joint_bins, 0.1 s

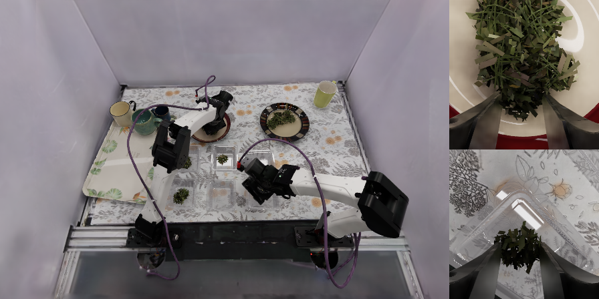R joints 58 78 43 -30 5 12, 152 -82 48, 30 29 -91, 71 -71 1, 38. L joints -28 136 112 -49 -25 -55, 470 105 23, 43 25 -87, 51 -86 0, 39. Camera -183 28 944, 51 2 -86, 0 -100 -2

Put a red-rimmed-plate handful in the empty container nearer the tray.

128 128 127 129 129 129 106 128 128 129 127 128 128 100
